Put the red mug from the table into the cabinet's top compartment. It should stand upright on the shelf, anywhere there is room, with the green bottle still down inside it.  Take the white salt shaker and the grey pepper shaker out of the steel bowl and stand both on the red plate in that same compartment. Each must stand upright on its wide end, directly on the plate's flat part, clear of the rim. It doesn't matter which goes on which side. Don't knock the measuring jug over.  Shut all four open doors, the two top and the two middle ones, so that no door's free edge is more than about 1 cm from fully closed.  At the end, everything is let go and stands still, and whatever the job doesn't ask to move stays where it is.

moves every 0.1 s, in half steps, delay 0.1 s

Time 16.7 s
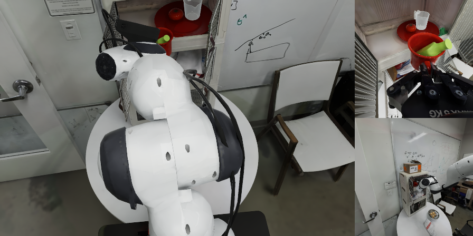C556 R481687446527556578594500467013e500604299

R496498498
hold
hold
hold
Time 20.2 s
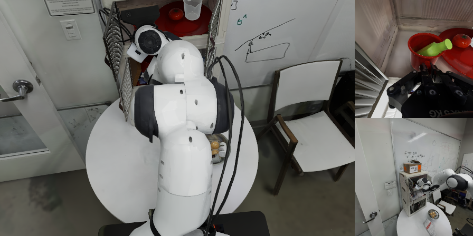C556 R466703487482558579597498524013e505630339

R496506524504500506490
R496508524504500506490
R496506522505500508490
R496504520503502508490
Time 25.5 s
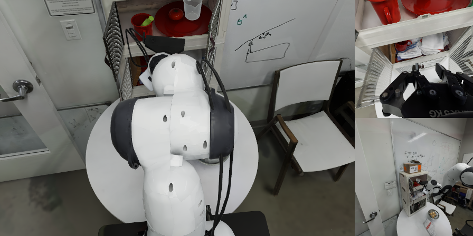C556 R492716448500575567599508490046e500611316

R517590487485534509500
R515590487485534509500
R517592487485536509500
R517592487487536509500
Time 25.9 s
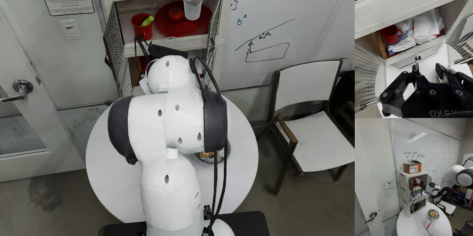C556 R494732443508582557595511472046e498614320

R515592487489536509500
R513594487491536509500
R512568495494528504500
R510568497496530504500
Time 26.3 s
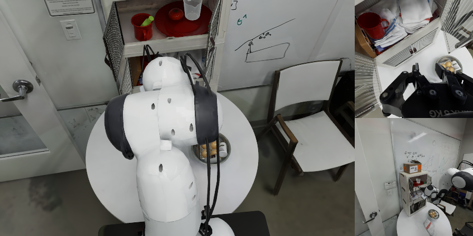C556 R496744439512585551590512459046e495617325

R510570497496532504500
R510580495497534506500
R508566501498528504500
R508572503500528504500
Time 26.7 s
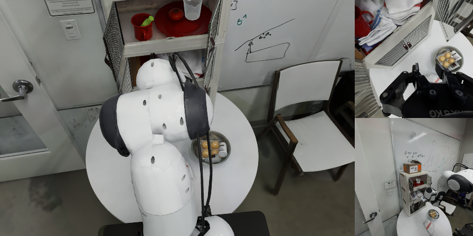C556 R497756434516588544582513445046e490622329

R508574503500530504500
R506584503500534504500
R503568512502526502500
R507572511504528502500
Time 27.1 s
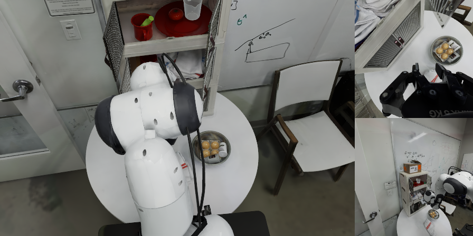C556 R498766430520590539574513434046e486626333

R511574511504530500500
R515584507504532500500
R511568513504526500500
R517570513504526498500
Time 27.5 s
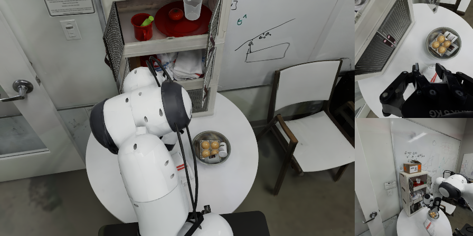C556 R499778426524591534564512424046e482633337

R523572512504528498500
R531580507504532496500
R525566512503526494500
R531568511505526492500
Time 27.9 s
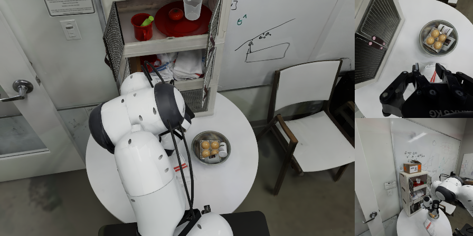C556 R503788422529591529552510415046e479640341

R539568509505526488500
R547574506505530486500
R539560511505524488500
R545560512505524486500
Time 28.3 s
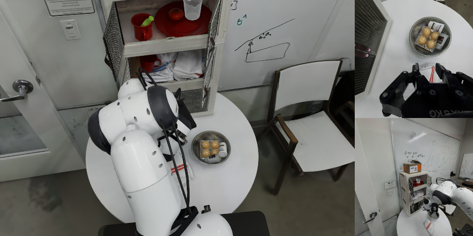C556 R509799418536590523540507409046e475648345

R555560511504524482500
R565562509504526480500
R551552514506520481500
R555550513506520479500
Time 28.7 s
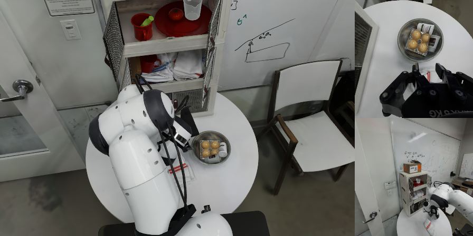C556 R517807414545588516529503404046e473656347

R563550513506520477500
R571550512506522475500
R560542517506518477500
R556538519506514479500
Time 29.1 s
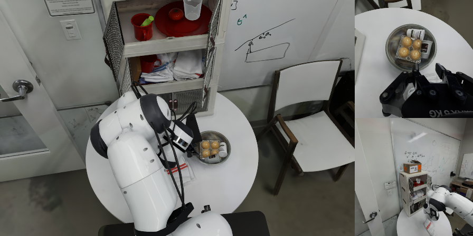C556 R527814411554584510519499402046e472664349

R548532520506512481500
R546528522506512481500
R540524523507510483500
R534520525507508485500
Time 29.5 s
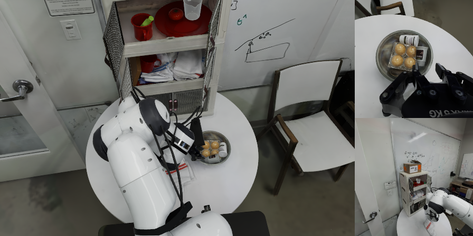C556 R533818409560580506513498401046e471670350

R528518526507506487500
R526516526507506489500
R524514526507504489500
R524512526507504489500
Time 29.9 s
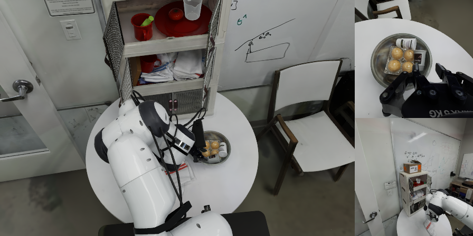C556 R535819409562578504510497401046e471673350

R524512524507504489500
R520510526507504491500
R514508527507502491500
R510506529507502493500
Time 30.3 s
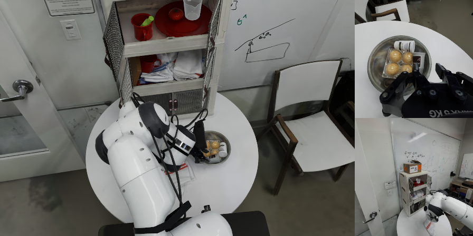C556 R537821408564577503509497400046e471674351

R508504529507502493500
R506504528508500495500
R506502528508500495500
R506504524506500496500
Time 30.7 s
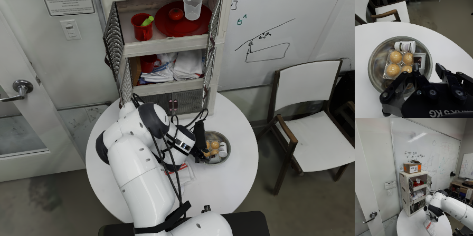C556 R538821410564576504508498400046e471676351

R505502516
R503502510
R502500504
hold
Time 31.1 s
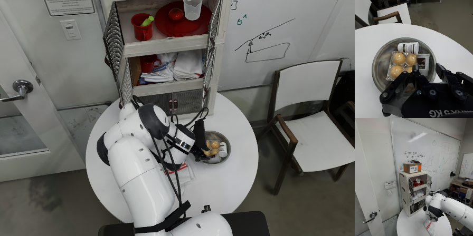C556 R538822412566575505508500400046e471677351

hold
R500496498
R498496498
R498498498
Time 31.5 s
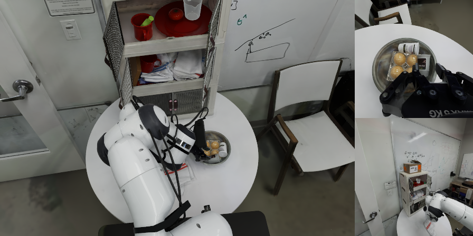C556 R539821412566575505508500400046e471678351

R498498498
R498498498
R498498498
R498498498
R510514499
R520528502
R522530502
R527540508
R527544510500502502500
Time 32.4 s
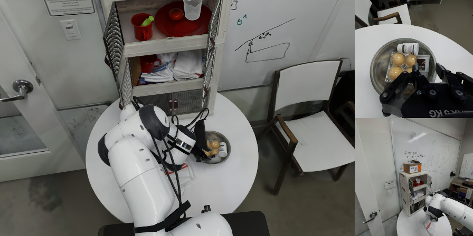C556 R540823411566575505508499400046e472680351

R523542512
R517538511
R511536509
R507534507
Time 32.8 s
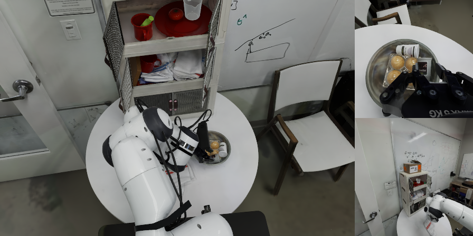C556 R544826412567574505508499400046e474683352

R504534506
R504536504
R506536503
R506538503
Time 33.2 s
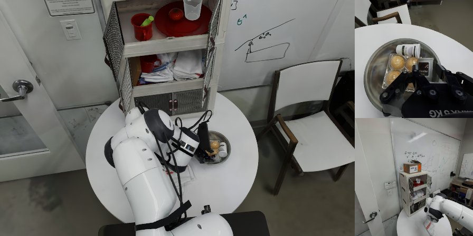C556 R544829413567574505508499400046e474686352

R506538501
R502532502
R500528502
R498524502
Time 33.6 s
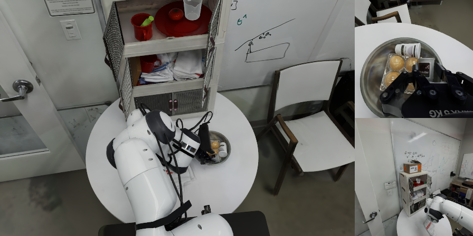C556 R545831413568574505508499400046e475688353

R498520502
R498520502501504506500
R498520500501504506500
R500516500
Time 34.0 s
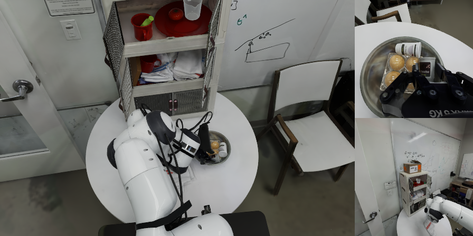C556 R545832413567575505507500400046e476688353

R500512500
R500508498
R498506498
R496504498
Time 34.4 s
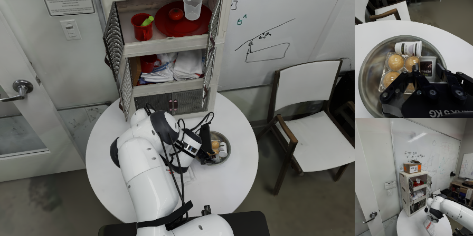C556 R546833413566575504506500400046e478689354

R496502498
hold
hold
hold
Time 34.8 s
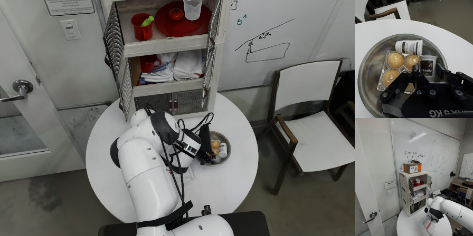C556 R545834413566575504506500400046e478689353

hold
R500498498498498498460
R500498498498498498460
R500498498498498498460
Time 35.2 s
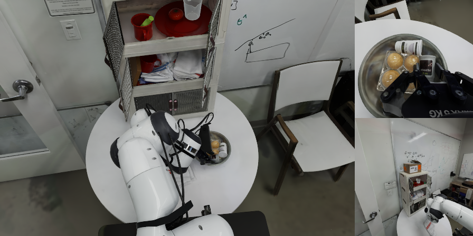C556 R545834413565575504506500400033e478689353

R500496500500498498467
R502494502500498498468
R502494502500500498468
R502494502
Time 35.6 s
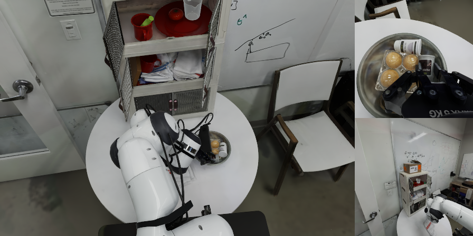C556 R545834413566575504507499400033e477689353

R502494502
R502494502
R504496502
R504496502
R502496502
hold
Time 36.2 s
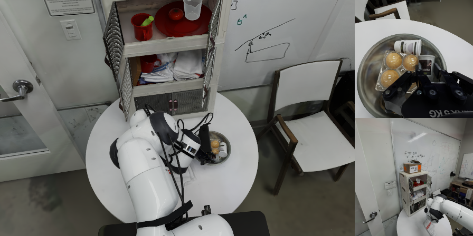C556 R545833413566575504507499400033e477689353

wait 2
R494478499
R488454499
R484422495
R481394490
R471370468505512512490
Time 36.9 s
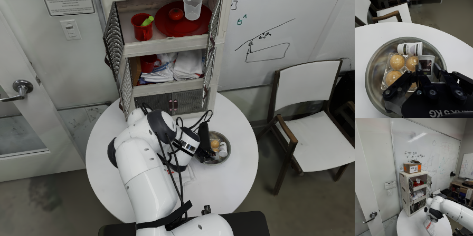C556 R544825415567574505507501400033e475681352

R459358447508520519490
R448360426512530529490
R436366413517538535490
R430372406521542538490
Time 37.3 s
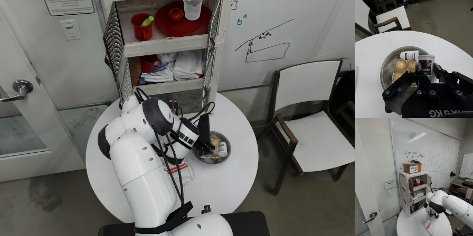C556 R540808412562578503496506400033e474664349

R422378402523542540490
R414384413526542542490
R411388425526542542490
R409394447530540542490
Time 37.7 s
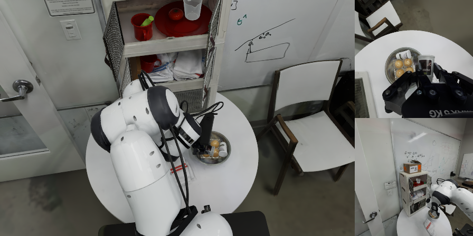C556 R532791402549587501475515405033e478642342

R411398469534538541490
R411406495536534541490
R413414513538532541490
R419426535539528537490
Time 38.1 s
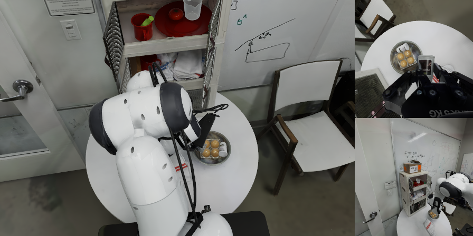C556 R521778402535593508456524414033e484627333

R428436548539526533490
R442450545532520527490
R444460553530518526490
R447462561532518523490
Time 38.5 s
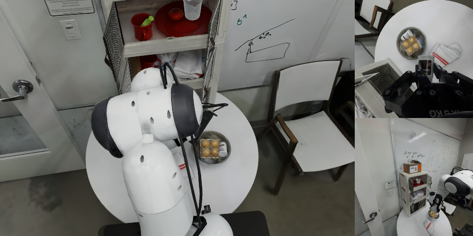C556 R513770410524595521444531423033e487622329

R447464567532518523490
R450458574532518523490
R451454582534518523490
R457452580532518521490
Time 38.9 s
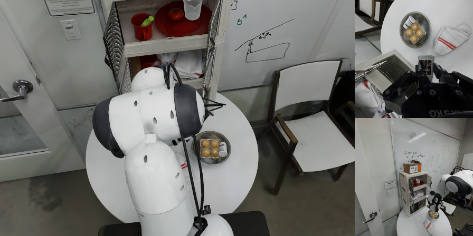C556 R506765420517593534435536433033e488622328

R457440586536520523490
R456430594538524527490
R458416598541526529490
R464406599543528531490
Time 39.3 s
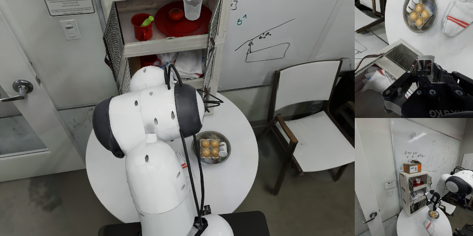C556 R500755434512586550423540450033e488622328

R472394593543530531490
R477384588541530531490
R483374580539530533490
R486364573539532533490
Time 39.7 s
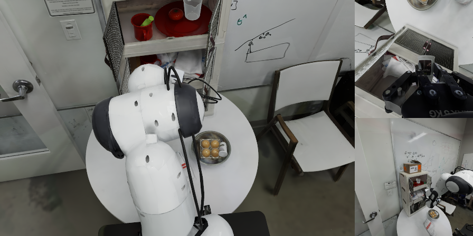C556 R498739447509576565412536470033e488620327

R490356567539532533490
R493352563537532533490
R497350560537532533490
R501350560537532531490
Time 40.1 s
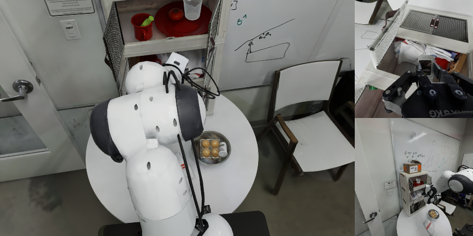C556 R498718457510565576404525491033e488618323

R503350562539532531490
R501352562539532531490
R501352564539532531490
R501352564539532531490
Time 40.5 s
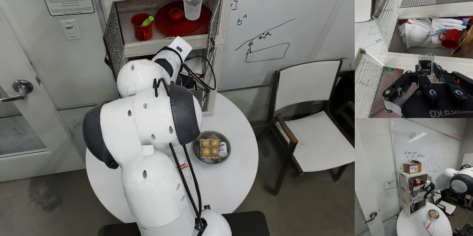C556 R499697465515553584401510511033e485616320

R500394548528522522490
R499436534519514512490
R502474520510508505490
R505492516506506501490
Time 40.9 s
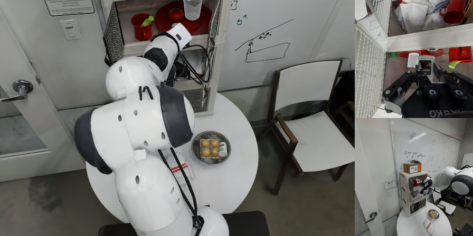C556 R498687468516547587402502518033e483616319

R505494514506504499490
R503492514
R501492512
R501494508
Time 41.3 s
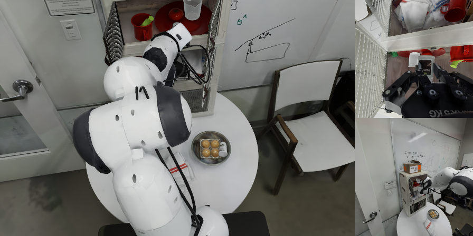C556 R499687470518546587402501519033e482617320

R500496504
hold
hold
hold
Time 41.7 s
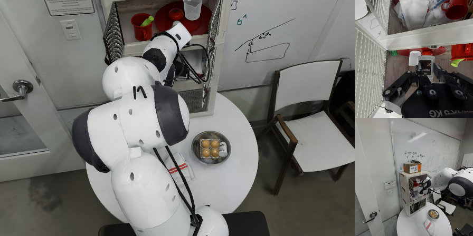C556 R499687470518545588402501520033e481618321

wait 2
R510504525
R520506552502498500490
R530510570
R537518587504500500490
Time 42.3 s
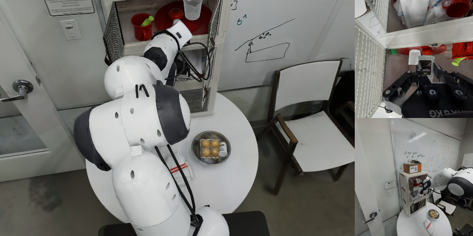C556 R502686476518543589402502519033e482620325

R538522595
R530522594
R528522598504500502490
R529520602
